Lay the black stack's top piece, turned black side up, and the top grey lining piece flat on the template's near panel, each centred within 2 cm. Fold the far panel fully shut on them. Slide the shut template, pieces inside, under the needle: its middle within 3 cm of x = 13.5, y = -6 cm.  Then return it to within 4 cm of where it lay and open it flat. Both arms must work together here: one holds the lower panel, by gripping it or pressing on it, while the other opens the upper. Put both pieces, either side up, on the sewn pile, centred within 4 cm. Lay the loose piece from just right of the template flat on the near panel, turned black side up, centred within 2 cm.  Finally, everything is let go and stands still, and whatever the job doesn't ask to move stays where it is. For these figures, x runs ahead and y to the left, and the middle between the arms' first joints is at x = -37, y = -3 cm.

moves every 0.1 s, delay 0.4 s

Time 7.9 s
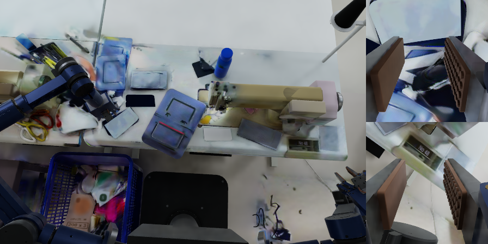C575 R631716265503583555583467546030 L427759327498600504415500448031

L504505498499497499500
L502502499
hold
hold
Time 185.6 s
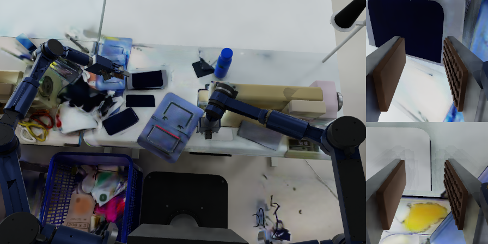C575 R527787315501600503400501501030 L435774378557582506419557491029

R500503500
R500503500
hold
hold
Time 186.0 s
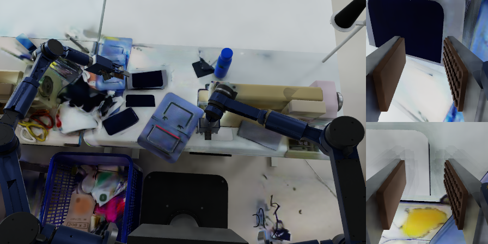C575 R526789315501600502400501501030 L435774378557582506419557491029

R500502500
R500503500
R500503500
R500502500
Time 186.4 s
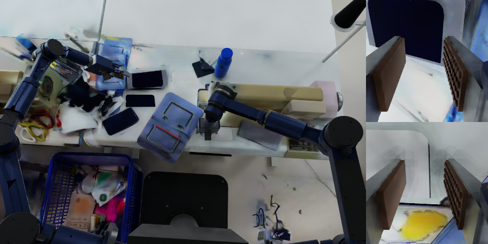C575 R526790315501600502400501501030 L435774378557582506419557491029

R500502500
R500503500
R500503500
R500502500
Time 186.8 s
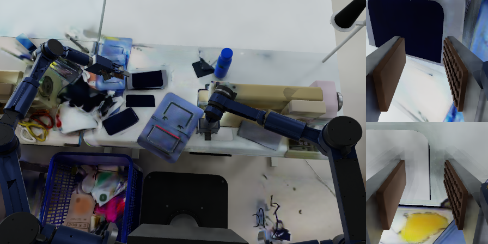C575 R526791315501600502400501501030 L435774378557582506419557491029

R500502500
hold
hold
hold
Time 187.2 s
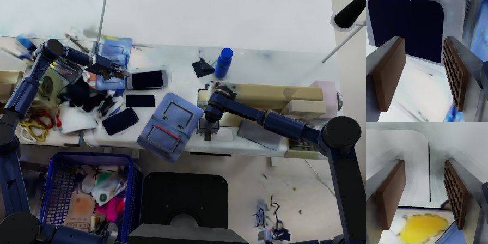C575 R526792315501600502400501501031 L435774378557582506419557491029

hold
R500501499500500500495
R500501500500500500495
R501501500500500500495
R500500501500500500492
R499497500500500500492
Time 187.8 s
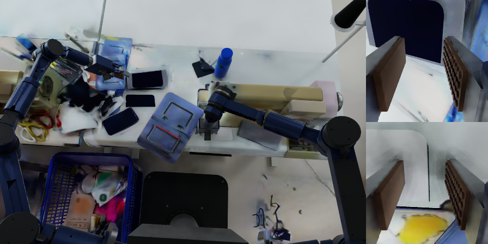C575 R526792315501600502400501501032 L435774378557582506419557491029

R500499499500500500492
R500500499500500500492
R500500500500500500492
R500500500500500500492
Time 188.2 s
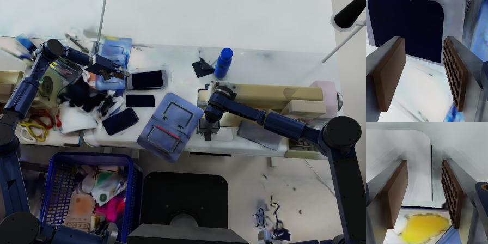C575 R527791315501600502400501501025 L435774378557582506419557491029

R500500500500501500493
R500500500500500500494
R500500500500500500495
R500500500500500500495
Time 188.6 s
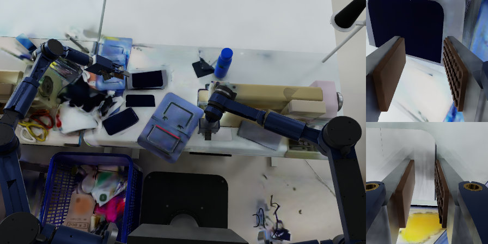C575 R527791315501600503400501501015 L435774378557582506419557491029

R500500500500500500495
R500500500500500500495
R500500500500500500506
hold
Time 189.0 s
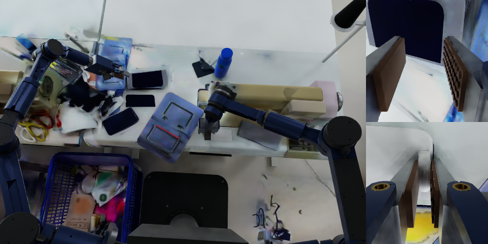C575 R526791315501600503400501501008 L435774378557582506419557491029

hold
hold
R500494500
R500488500
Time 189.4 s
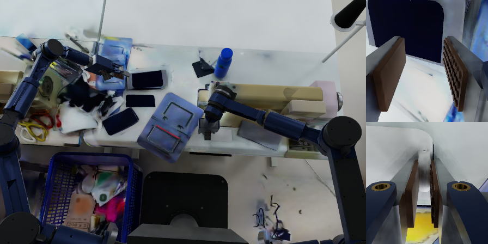C575 R526791315501600503400501501008 L435774378557582506419557491029

R500486501
R500486501
R500486500
R500486499
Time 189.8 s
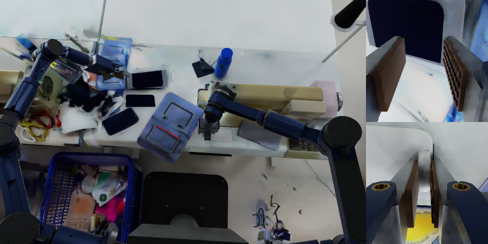C575 R526790315501600503400501501008 L435774378557582506419557491029

R501486499500501502500
R501486499500502503500
R502489499
R502489498501502503500
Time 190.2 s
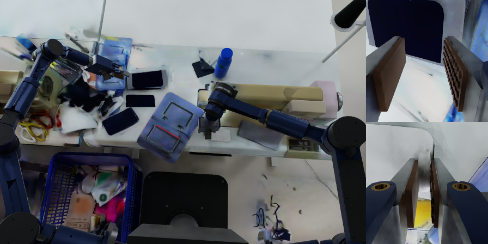C575 R526784315501600503400501500008 L435774378557582506419557491029

R502488497501502505500
R504487497501502505500
R503491498501502503500
R503490498501502503500
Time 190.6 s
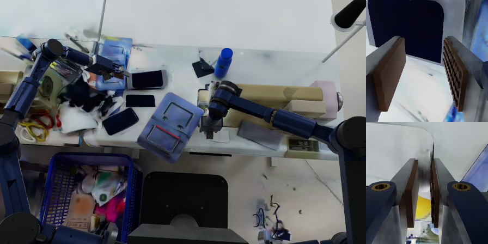C575 R527779314498600503400498503008 L435774378557582506419557491029

R503488497501503505500
R504487497501503505500
R504491498501502503500
R503491497501502504500
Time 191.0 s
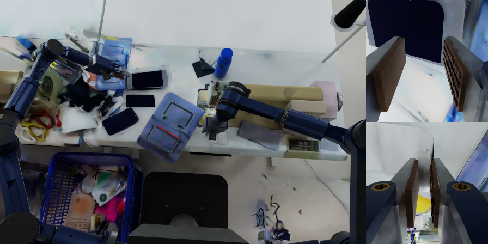C575 R528775312492600504400492505008 L435774378557582506419557491029

R504488496501503505500
R505487496501503505500
R504490497501502504500
R504490497501503504500
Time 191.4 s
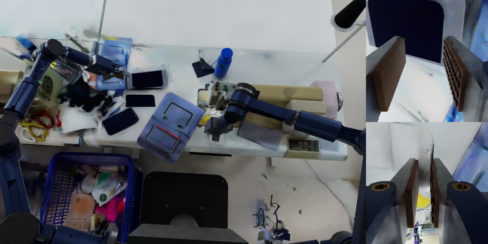C575 R529770311486599506401485509008 L435774378557582506419557491029

R504489496501503505500
R505488495501503506500
R505490496501503505500
R505490496501503505500
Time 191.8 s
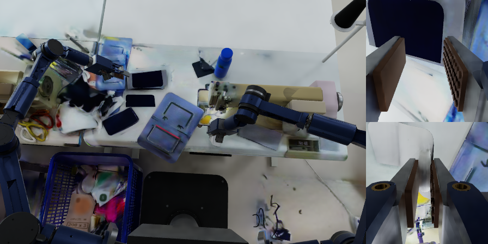C575 R530766309479598508403479512008 L435774378557582506419557491029

R505489495501503506500
R506488495501504506500
R505490496501503505500
R505490496501503505500
